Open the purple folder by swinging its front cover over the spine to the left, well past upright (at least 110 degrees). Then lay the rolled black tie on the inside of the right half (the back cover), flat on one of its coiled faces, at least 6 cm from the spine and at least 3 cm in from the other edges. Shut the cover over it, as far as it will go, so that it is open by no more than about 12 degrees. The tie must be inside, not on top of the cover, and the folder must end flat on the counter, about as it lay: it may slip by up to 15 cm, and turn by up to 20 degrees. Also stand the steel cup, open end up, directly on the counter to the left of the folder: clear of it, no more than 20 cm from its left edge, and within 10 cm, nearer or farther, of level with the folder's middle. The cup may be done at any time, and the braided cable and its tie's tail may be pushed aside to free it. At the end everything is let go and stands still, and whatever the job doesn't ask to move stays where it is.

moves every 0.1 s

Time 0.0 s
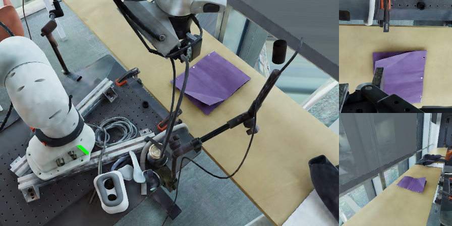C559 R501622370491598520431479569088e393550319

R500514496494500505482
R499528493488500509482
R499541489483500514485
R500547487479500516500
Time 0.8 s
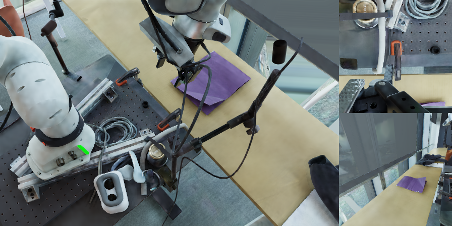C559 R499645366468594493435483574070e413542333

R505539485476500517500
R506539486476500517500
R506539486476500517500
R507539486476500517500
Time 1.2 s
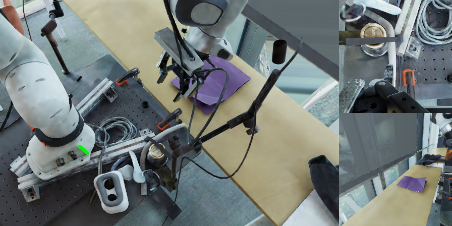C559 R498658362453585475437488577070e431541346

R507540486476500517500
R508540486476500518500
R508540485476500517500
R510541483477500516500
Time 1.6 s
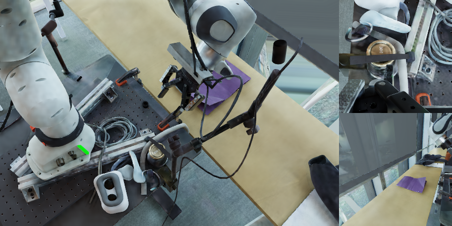C559 R498672358440569460439493579070e450547360

R510532486481499513500
R511531483484499511500
R511529480486499509500
R511528478488500508500
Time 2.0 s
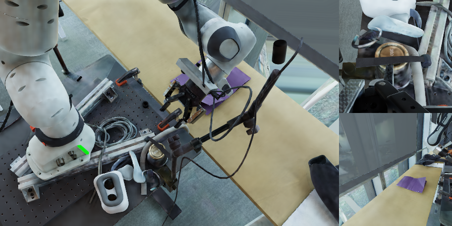C559 R499684354434557451439497579070e464557370

R510519481490500507500
R510516481492501505500
R510512482494500504500
R509510483495500504500
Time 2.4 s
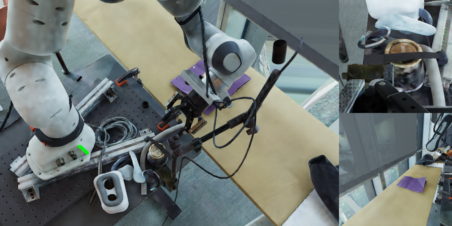C559 R500691349431550448439499579070e471564374

R508508485496500503500
R508507487497500503500
R508505488497499502500
R508504489498499502500
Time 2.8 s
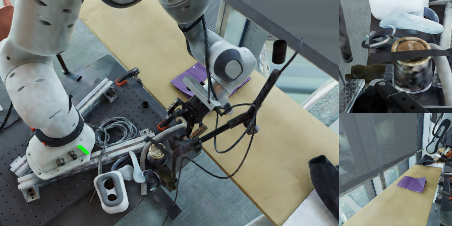C559 R500694347430547447440500580070e475568375

R508504489498499502500
R508505489
R508504489
R507503491
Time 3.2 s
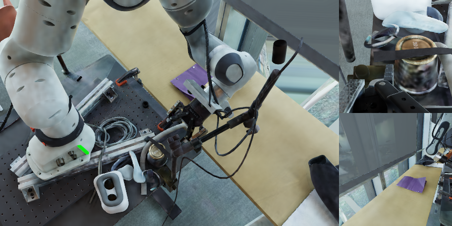C559 R501696345429546447440500580070e476570375

R507501493
R507499495
R507498495
R507498495
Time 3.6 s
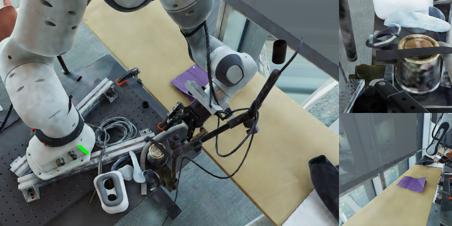C559 R501697344429546446440500580070e477570375

R506498496
R503499497
R501499498
hold
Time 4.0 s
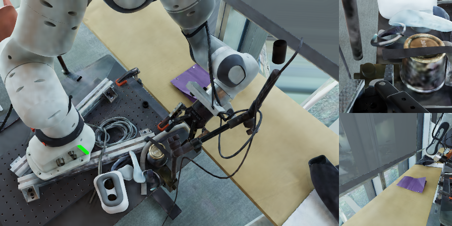C559 R503696343429546446439500580070e477570375

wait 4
R497508498500498500500
R495515495501497499500
R495516496501497499500
R491518494502497498500
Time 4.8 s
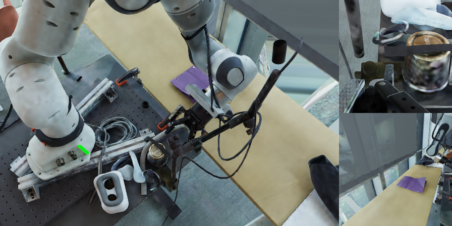C559 R502699342430545445438500578070e478571375

R489517494502498498500
R489514494502498497500
R488510494502499498500
R487507495502499498500
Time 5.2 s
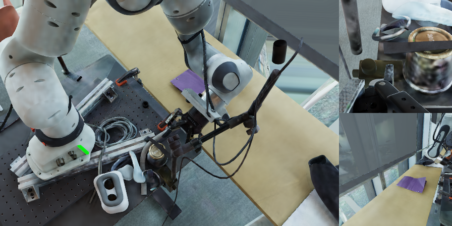C559 R500702340431546444437500577070e478572375

R487505495
R489504496502500497500
R489502496502500497500
R487501496502500497500
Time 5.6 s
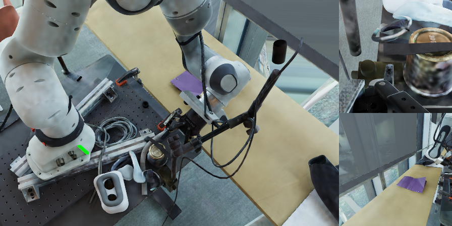C559 R499703339432546443436499577070e478572375

R484501495502500497500
R486500497502501497500
R487500498502501497500
R489500499501501497500
